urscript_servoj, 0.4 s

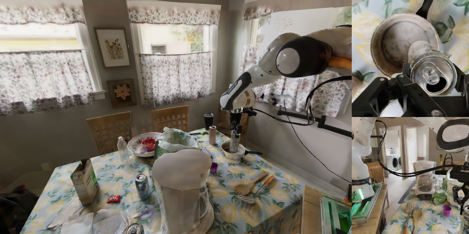R joints -19 33 -20 -103 9 134 -82, 508 -403 182, -5 -4 -100, -65 76 0, 57. Camera 228 477 663, 63 -69 -36, -75 -66 -7
servoj([-0.3383, 0.5692, -0.3454, -1.8049, 0.1580, 2.3410, -1.4270])
rq_move(89)

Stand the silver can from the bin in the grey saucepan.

servoj([-0.3402, 0.6229, -0.3422, -1.7727, 0.1592, 2.3647, -1.4202])
rq_move(92)
